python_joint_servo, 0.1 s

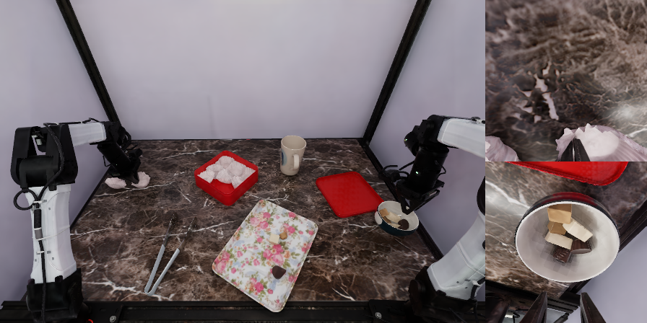R joints -10 95 74 -78 6 -38, 246 -471 115, -17 -5 -98, 43 -90 -3, 31. L joints 6 131 103 -57 10 9, 458 418 20, 10 -17 -98, -6 -98 17, 4. Camera -171 -3 652, 76 1 -65, 0 -100 -1
right.servo_j([-0.173, 1.652, 1.292, -1.360, 0.097, -0.670])
right.gripper.move(0.031)
left.servo_j([0.103, 2.285, 1.804, -1.001, 0.177, 0.151])
left.gripper.move(0.004)

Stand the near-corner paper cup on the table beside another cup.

left.servo_j([0.103, 2.284, 1.804, -1.001, 0.177, 0.150])
left.gripper.move(0.019)
